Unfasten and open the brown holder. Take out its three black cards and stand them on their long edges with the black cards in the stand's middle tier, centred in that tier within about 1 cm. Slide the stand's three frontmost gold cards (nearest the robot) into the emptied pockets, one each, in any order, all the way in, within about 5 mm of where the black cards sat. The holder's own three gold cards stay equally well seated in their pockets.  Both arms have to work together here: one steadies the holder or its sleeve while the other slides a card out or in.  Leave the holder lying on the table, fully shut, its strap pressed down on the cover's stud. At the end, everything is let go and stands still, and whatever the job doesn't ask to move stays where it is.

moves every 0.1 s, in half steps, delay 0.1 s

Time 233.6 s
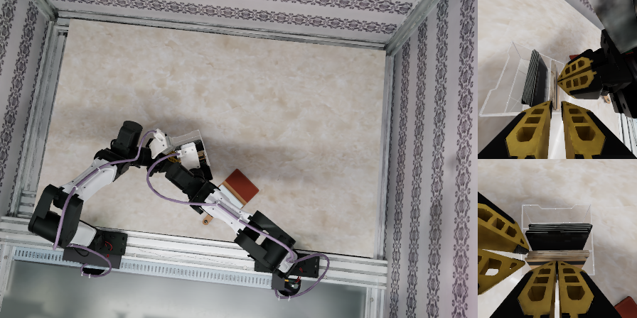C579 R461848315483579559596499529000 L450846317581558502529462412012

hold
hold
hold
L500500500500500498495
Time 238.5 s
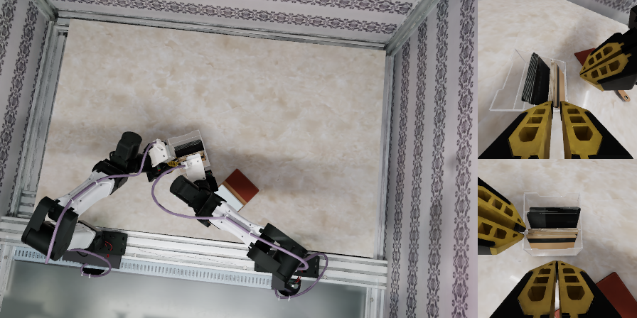C579 R465845306484578560596498528000 L449845316578560516531484406009

L498514502494498503500
L498512502494498503500
L498508502
hold
hold
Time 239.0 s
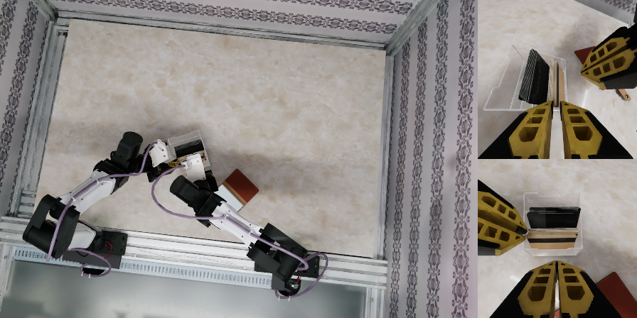C579 R465845306484578560596498528000 L449846316578561515531483407009

hold
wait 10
L500500500
L500496500
L500494500
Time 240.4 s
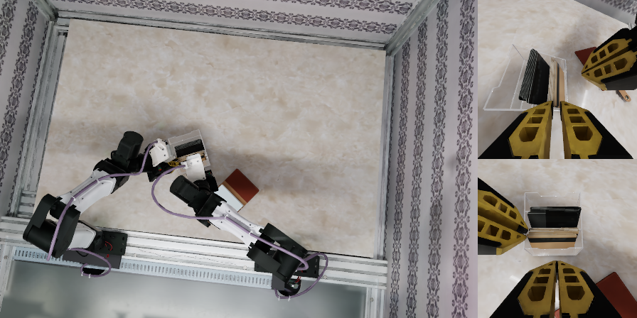C579 R465845306484578560596498528000 L450846316578561515532482407009

L500492502
L500492502
L500492504
L500492504
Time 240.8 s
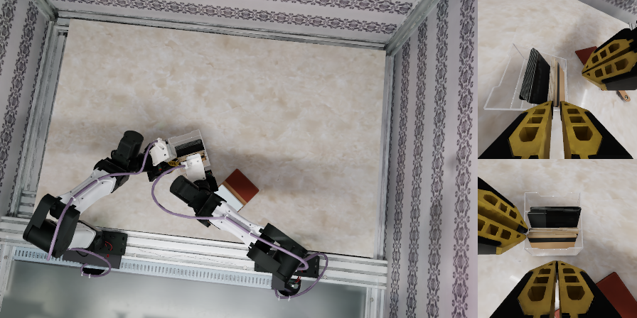C579 R465845306484578560596498528000 L449846316577562514532481407009

L502492504
L502492502
L502492502
L502492502
L502492502
L502494502
L502492502
L502494502
L502494502
L502494502
L502494502
L502494502
L502494502
L502496500
L502496500
L502496500
hold
hold
L500496500
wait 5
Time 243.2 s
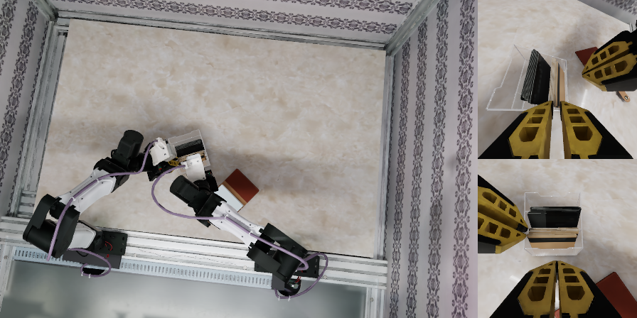C579 R466845306484578560596498528000 L450846317577562514532482407009

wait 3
L502502500
L502502502
L504502502
L504504502
